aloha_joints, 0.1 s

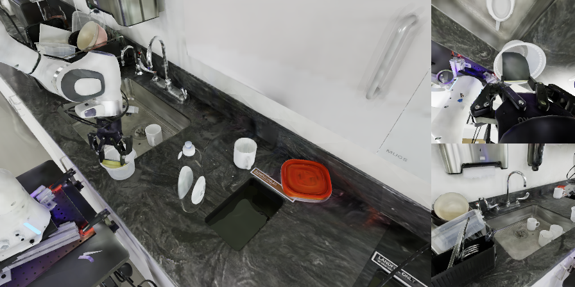R joints -17 -16 11 -157 -14 124 146, 302 -89 230, -31 -21 -93, 58 -82 -1, 63. Camera 102 -749 924, 51 49 -71, 70 -72 1
[-0.298, -0.275, 0.184, -2.733, -0.244, 2.159, 2.543, 0.75]

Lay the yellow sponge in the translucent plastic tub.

[-0.290, -0.264, 0.180, -2.732, -0.236, 2.205, 2.530, 0.27]
